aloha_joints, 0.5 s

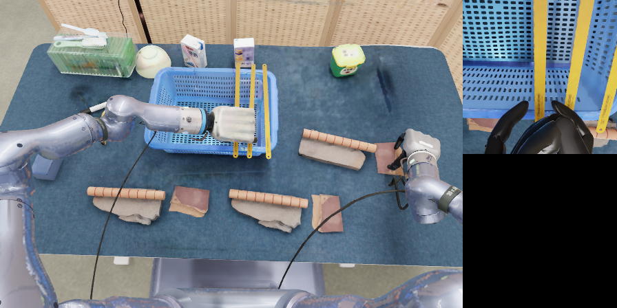R joints 30 -72 23 -97 -8 60 -57, 415 -431 29, 22 45 -86, 89 -45 -1, 60, tips -34 89 122, -50 136 136, -46 76 90, -56 72 72, -63 75 50. L joints -61 -91 -42 -62 10 -35 128, 429 1 111, -8 0 -100, -3 -100 0, 27, tips 22 95 112, 46 118 134, 39 78 83, 46 78 64, 56 80 46. Camera 18 2 826, 46 1 -89, 0 -100 -2
[-1.061, -1.582, -0.730, -1.082, 0.170, -0.609, 2.235, 0.28, 0.022, 0.095, 0.112, 0.046, 0.118, 0.134, 0.039, 0.078, 0.083, 0.046, 0.078, 0.064, 0.056, 0.080, 0.046, 0.519, -1.258, 0.399, -1.687, -0.145, 1.049, -1.003, 0.62, -0.034, 0.089, 0.122, -0.050, 0.136, 0.136, -0.046, 0.076, 0.090, -0.056, 0.072, 0.072, -0.063, 0.075, 0.050]

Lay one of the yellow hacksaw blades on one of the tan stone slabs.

[-1.058, -1.604, -0.733, -1.061, 0.175, -0.617, 2.246, 0.27, 0.022, 0.095, 0.112, 0.046, 0.118, 0.134, 0.039, 0.078, 0.083, 0.046, 0.078, 0.064, 0.056, 0.080, 0.046, 0.533, -1.208, 0.413, -1.734, -0.110, 1.060, -1.016, 0.60, -0.034, 0.089, 0.122, -0.050, 0.137, 0.136, -0.046, 0.076, 0.090, -0.056, 0.072, 0.072, -0.063, 0.075, 0.050]
